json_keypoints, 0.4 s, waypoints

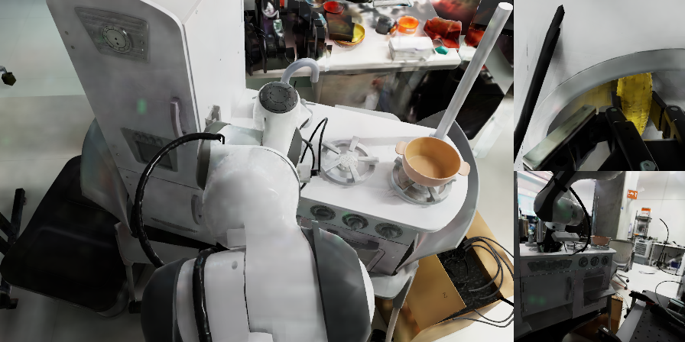R 806 -11 223, 33 0 -95, 1 100 0, 31. Camera 156 39 1047, 60 -1 -80, -2 -100 0
{"arm": {"points": [766.5, -10.8, 336.7, 805.4, -36.6, 223.2, 805.9, 14.9, 223.3]}}

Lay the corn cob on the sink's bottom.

{"arm": {"points": [770.0, -9.6, 343.0, 809.1, -40.9, 229.5, 809.1, 22.2, 229.7]}}
